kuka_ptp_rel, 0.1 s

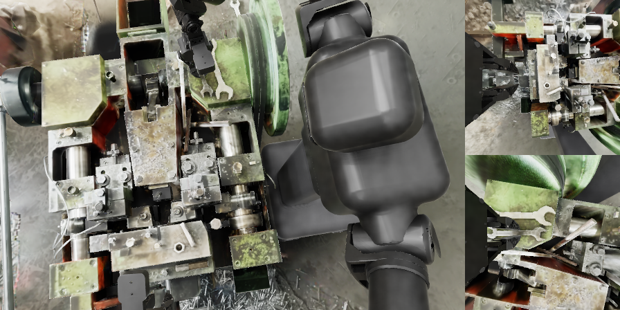R joints 13 -131 11 -129 -38 9 41, 315 -342 28, -3 10 -99, 98 20 -1, 13. L joints 34 135 27 -95 51 13 -65, 482 290 141, -2 -21 -98, -100 8 0, 26. Camera 290 164 913, -4 -24 -97, -99 15 0

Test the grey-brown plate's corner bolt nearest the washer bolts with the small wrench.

R: PTP_REL {A1 0.38, A2 0.12, A3 -0.17, A4 0.06, A5 0.11, A6 0.10, A7 -0.18}
R: GRIP(0.0)
L: GRIP(26.0)
